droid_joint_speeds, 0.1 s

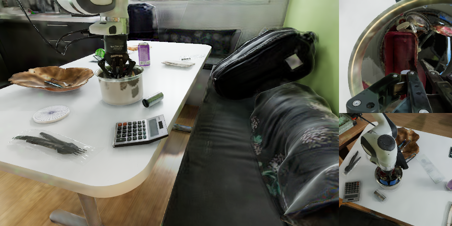R joints 13 44 -9 -93 10 133 115, 664 61 60, -7 2 -100, 88 -46 -7, 10. Camera 272 -516 323, 66 56 -50, 64 -76 0

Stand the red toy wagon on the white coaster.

[0.01, -0.25, -0.05, -0.01, -0.04, -0.24, 0.01, 1.00]
